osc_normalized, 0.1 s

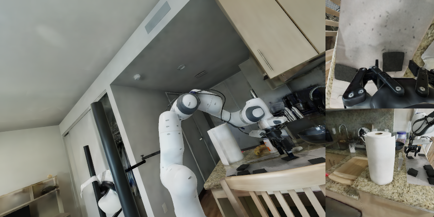R 610 -77 21, 0 -1 -100, 58 81 -1, 75. Camera -203 -599 346, 41 89 22, 87 -31 -38

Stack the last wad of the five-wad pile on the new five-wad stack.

[0.000, 0.000, 0.000, 0.000, 0.000, 0.000, -0.66]
